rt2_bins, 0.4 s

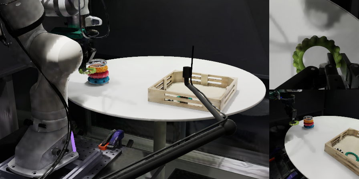R 350 116 109, 3 -2 -100, 2 100 -2, 14. Camera -813 -697 503, 85 42 -32, 45 -89 0

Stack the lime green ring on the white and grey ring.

0 211 154 136 128 128 128 255
